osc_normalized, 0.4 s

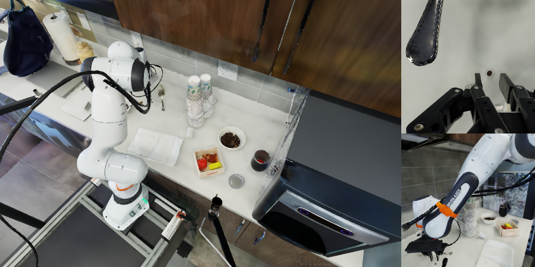R 516 339 53, 0 -1 -100, 69 72 -1, 30. Camera -139 -475 1106, 47 31 -82, 56 -83 0

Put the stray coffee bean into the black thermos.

[0.010, -0.007, -0.024, 0.012, -0.002, 0.011, 0.32]
